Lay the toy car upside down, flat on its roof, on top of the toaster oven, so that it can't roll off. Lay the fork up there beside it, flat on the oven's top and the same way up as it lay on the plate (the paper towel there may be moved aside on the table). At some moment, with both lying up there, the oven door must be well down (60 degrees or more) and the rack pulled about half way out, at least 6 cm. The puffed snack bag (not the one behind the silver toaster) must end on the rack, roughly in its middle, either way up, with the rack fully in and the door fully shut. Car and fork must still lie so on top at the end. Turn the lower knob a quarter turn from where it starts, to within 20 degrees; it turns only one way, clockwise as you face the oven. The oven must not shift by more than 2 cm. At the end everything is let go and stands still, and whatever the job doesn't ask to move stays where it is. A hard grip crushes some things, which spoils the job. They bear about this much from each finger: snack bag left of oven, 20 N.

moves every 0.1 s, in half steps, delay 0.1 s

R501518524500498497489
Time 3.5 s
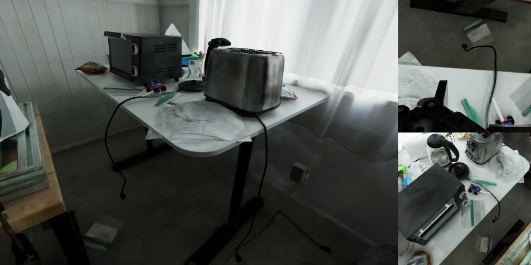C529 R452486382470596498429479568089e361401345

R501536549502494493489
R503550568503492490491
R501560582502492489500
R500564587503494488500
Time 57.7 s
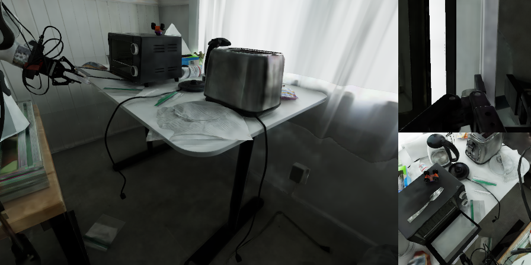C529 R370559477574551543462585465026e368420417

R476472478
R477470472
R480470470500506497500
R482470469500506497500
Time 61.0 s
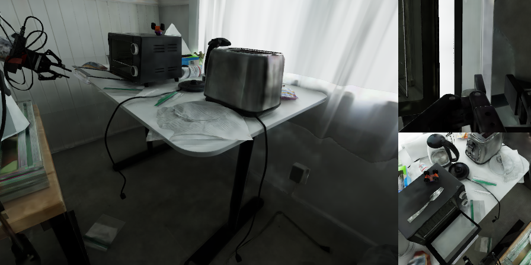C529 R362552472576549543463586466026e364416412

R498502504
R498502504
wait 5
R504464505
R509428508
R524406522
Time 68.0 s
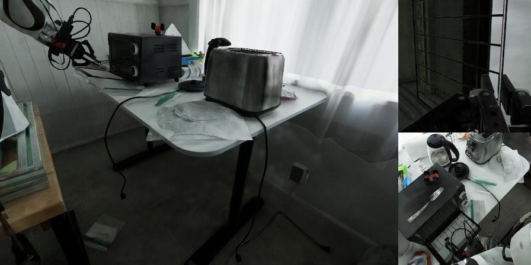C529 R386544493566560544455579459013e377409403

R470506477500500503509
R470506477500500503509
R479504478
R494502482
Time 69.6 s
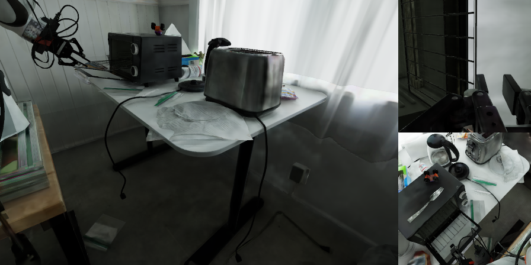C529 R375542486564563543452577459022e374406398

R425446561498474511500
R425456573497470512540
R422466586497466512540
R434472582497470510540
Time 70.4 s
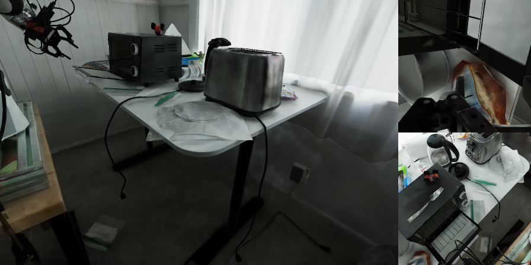C529 R357534498547569555455572447064e372404394

R474510579498472501520
R479508576500474500512
R479506576500474500500
R481506572500476500500
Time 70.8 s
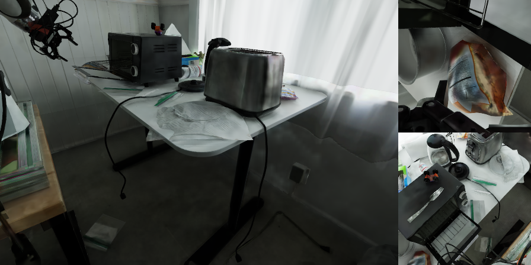C529 R353536503541570558460572443089e374406399

R485504566500478500500
R487502562502480499500
R487502560502480499500
R487500560502480499500
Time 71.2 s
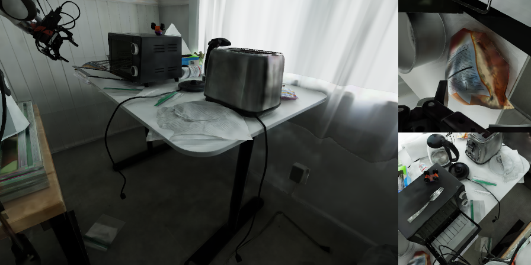C529 R351537507538570560463571441089e374408402

R487500557501480502500
R492498553501482502500
R496496548502486499500
R498494544502488499500
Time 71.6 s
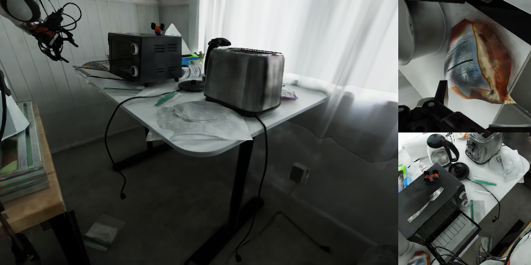C529 R350538509536570562465571439089e375409404

R496494541502488499500
R496492541502488499500
R497492540502488499500
R498494534502490499500
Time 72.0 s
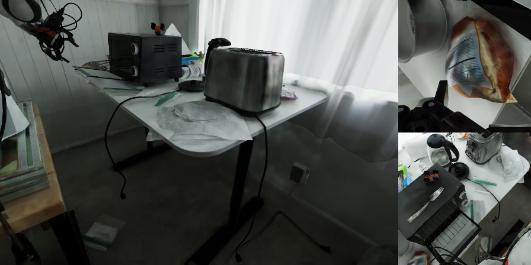C529 R350538511535570563466572439089e375409404

R501500524500494500500
R500502513
R498502504
hold
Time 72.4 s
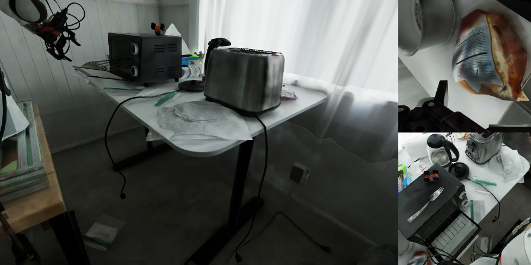C529 R350538515533570564468572438089e376411406

R498498497
R499496496
R499496496
R499496496
R499496496
R499496496
R499496496
R499496496
R499496496
R499496496
R502496496
R502498496
R504500495
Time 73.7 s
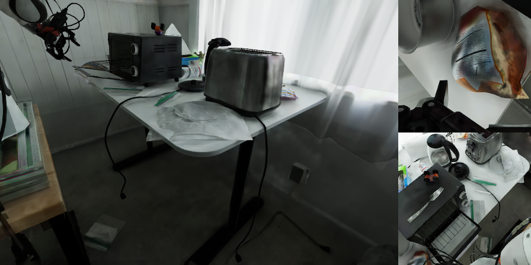C529 R349538515532570564469572438089e376411406

R504500495
R502500496
hold
hold
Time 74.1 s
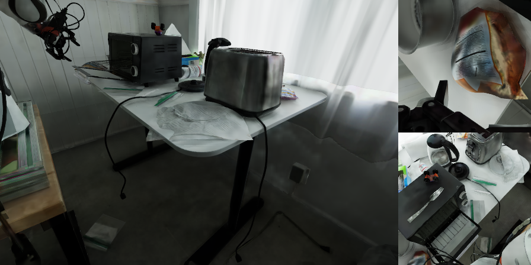C529 R349537515532570564469572438089e376410406

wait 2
R507522512489502506500
R512544526480502510500
R517564540469500516500
R519578556464498519500
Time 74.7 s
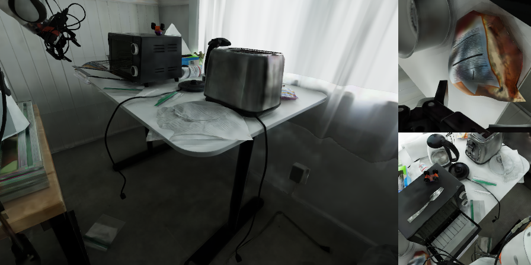C529 R350539514532573561467569435089e377411407

R512568553472498516500
R508568554475496516500
R501564549476496515500
R499560546476496515500
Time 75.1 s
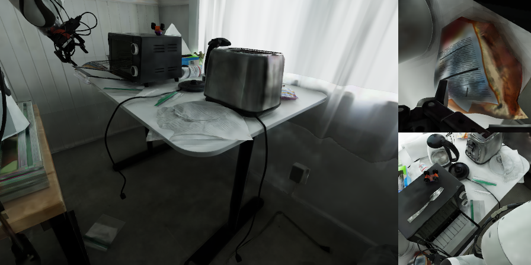C529 R354546519528582550462557428089e381416413

R500548540481496512500
R498544537487496510500
R497540532490496507500
R496536528493496508500
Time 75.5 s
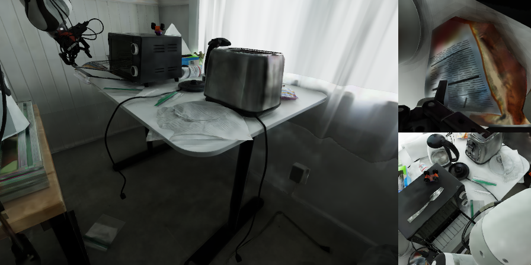C529 R355551522525586544460550424089e384420418

R496534525493496508500
R498534524495496506500
R500530523496496505500
R500532523496496505500
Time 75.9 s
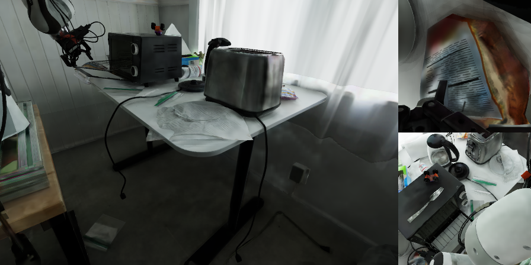C529 R355554523524587542459549423089e384423420

R501532524496496505500
R502530523498496504500
R502526523498494504500
R501522522497494502500
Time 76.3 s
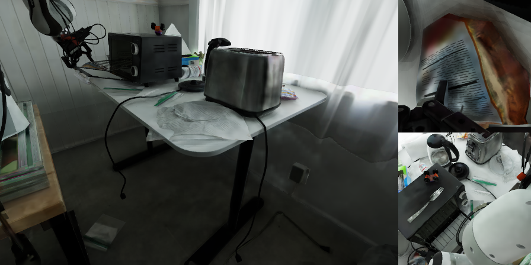C529 R355556524524588542458548423089e385424422

R500518520498494501500
R502516519
R500516517
R500516517
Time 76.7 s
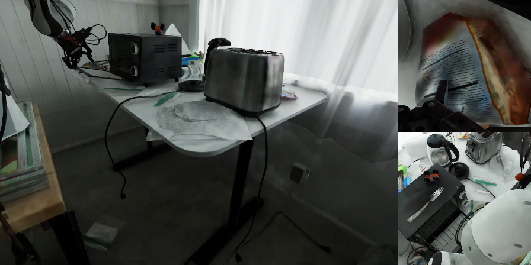C529 R355557525523588542459548422089e385425422

R500514513
R499510506
R498506501
R499508496
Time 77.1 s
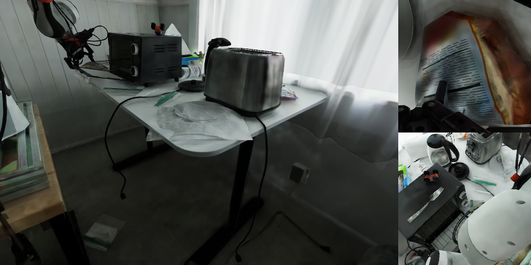C529 R355558527522588542460547422089e385427424

R500506493
R500506493
R489508488
R477510482
R470512477508500497500
R465516474518500491500
R468518474531502484500
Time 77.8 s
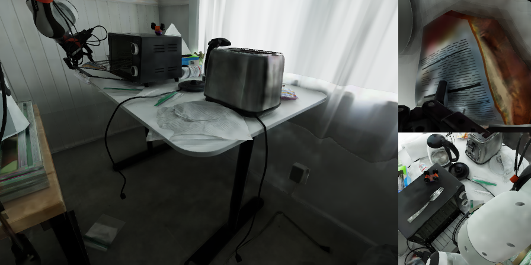C529 R353558527522587544462549422089e384427424

R475520474538504481500
R484516475543506478500
R488514477546508478500
R489512478547508480500
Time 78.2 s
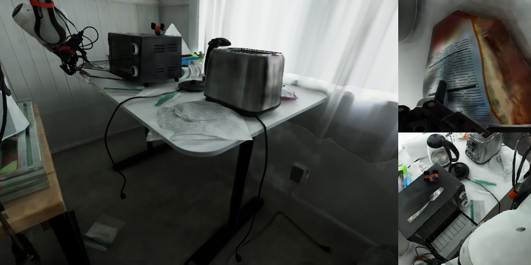C529 R349560527529575560469567432089e378428425

R487510480547506480500
R484508479548504481500
R480506477548504481500
R476504475548502481500
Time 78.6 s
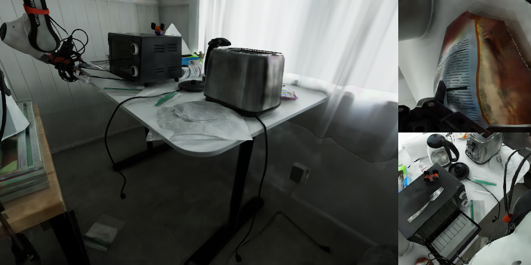C529 R348562526539555574478584450089e370431427

R474502475551502482500
R479502478537500490500
R484500482525500496500
R492490483517500500500
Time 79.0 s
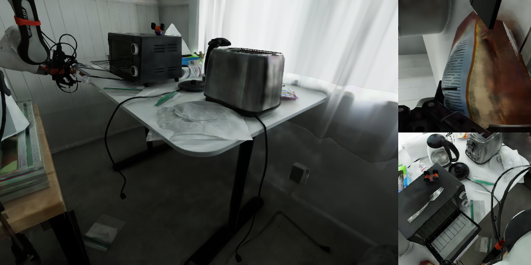C529 R345562524544534583487594468089e362436430

R497480482516500501500
R498470481519498498500
R497458480523498498500
R497450480525498496477
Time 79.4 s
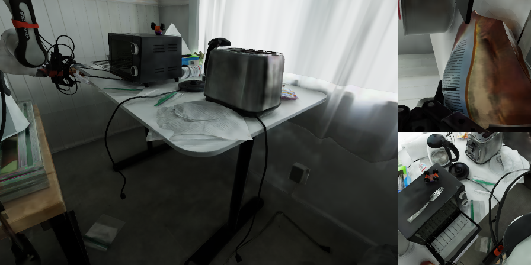C529 R345562523545529584490596472089e360438430

R497440482526498495477
R496444488523498498480
R497454490518498501489
R498462491514498502491
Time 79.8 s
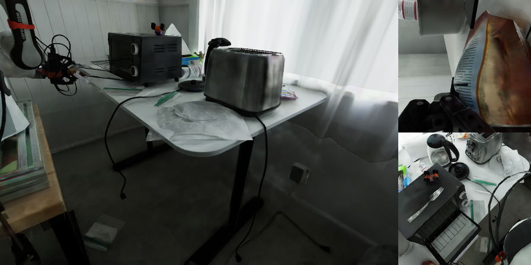C529 R345559522546522586493597479066e358438430

R500466493512498503493
R500466493512498503495
R497472492511498504500
R497472492508498504500
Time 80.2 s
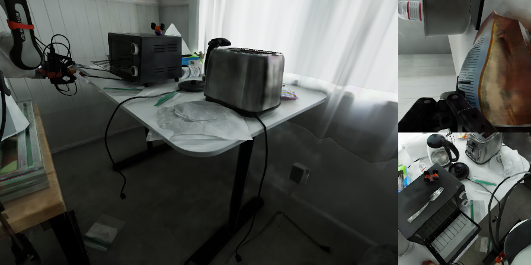C529 R345558522546520586493598481058e357438430

R498474494507498502500
R499476498
R501482502
R501490502
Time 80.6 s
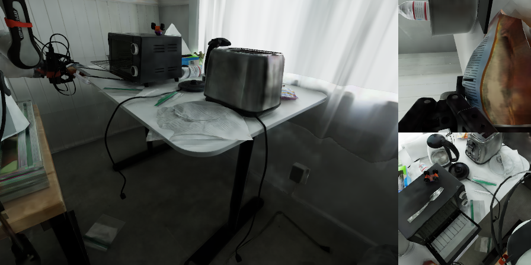C529 R345555520545518587491598484058e357436429

hold
hold
R498504501
R500504503
R498504501
R498504501
R498504501
R500504503
R498504501
R500504503
R500504503
R500504503
R500504503
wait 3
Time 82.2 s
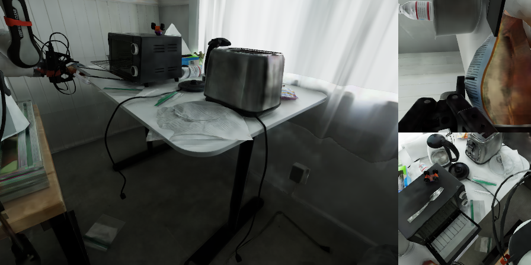C529 R345554520545518588492598485058e357435428

hold
hold
hold
hold
hold
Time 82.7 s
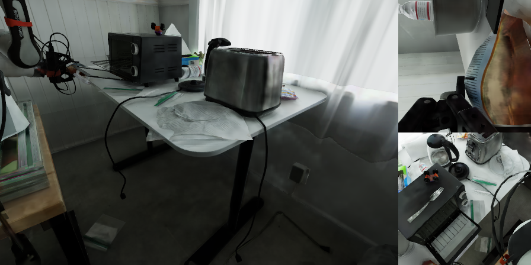C529 R345554521545517588491598485058e357436429

hold
R502500499499500498493
R502500499499500498493
R502500499499500498495
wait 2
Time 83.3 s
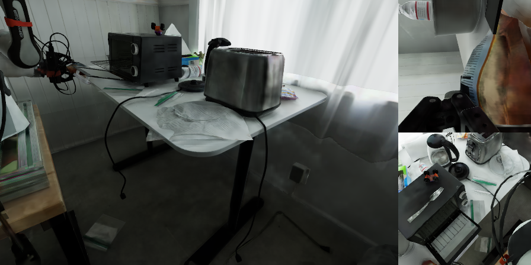C529 R345555521545517587492598485052e357436429

hold
hold
hold
hold
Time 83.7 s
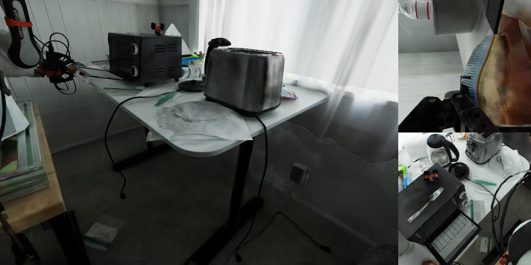C529 R345555521545517587492598484052e357435428

hold
R504484502
R505470504
R509456506
R513446508
R511456502
R509472496
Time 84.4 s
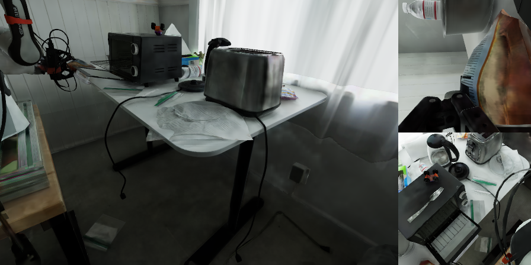C529 R345550523546515588493599486052e357434428

R506488488495500504500
R505496486495500504500
R505498486495500504500
R503498488495500504500
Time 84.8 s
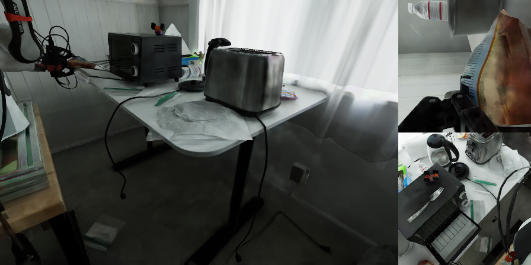C529 R346548523546515588494599486052e358432426

R503496490495500504500
R502494493
R502494493
R502498496
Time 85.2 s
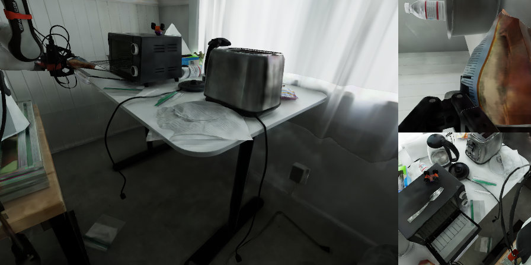C529 R346548522545517588493599485052e359431426

hold
R499504498
R500504500
hold
